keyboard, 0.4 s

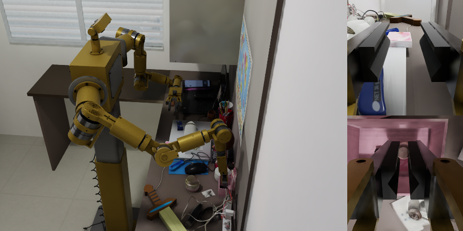R 259 1272 1238, 18 98 -1, -11 1 -99, 8. L -6 1199 1826, -10 3 -99, -99 1 10, 29. Camera 1322, 0 56 83, 100 0 0

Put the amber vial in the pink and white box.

R> a1 z15 L> z2
